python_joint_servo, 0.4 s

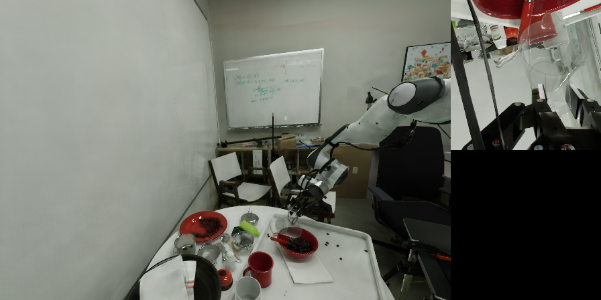R joints -56 64 20 -92 49 105 -132, 558 -154 179, 33 91 -24, -89 39 25, 25. Camera 396 566 647, 55 -80 -24, -83 -55 -7
arm.servo_j([-0.984, 1.123, 0.346, -1.598, 0.862, 1.835, -2.307])
arm.gripper.move(0.025)

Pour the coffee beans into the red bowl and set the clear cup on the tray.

arm.servo_j([-0.986, 1.125, 0.344, -1.615, 0.864, 1.842, -2.341])
arm.gripper.move(0.000)
